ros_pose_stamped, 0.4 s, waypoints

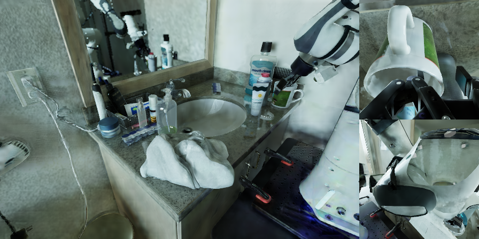R 284 -342 85, 44 -10 -89, 16 99 -3, 49. Camera 65 528 396, 61 -62 -50, -72 -69 -2
pose: {position: {x: 0.2842, y: -0.3416, z: 0.0854}, orientation: {x: 0.076, y: 0.969, z: -0.034, w: 0.232}}
gripper: {position: 0.0486}

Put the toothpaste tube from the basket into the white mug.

pose: {position: {x: 0.2778, y: -0.3412, z: 0.1556}, orientation: {x: 0.093, y: 0.968, z: -0.031, w: 0.229}}
gripper: {position: 0.0477}
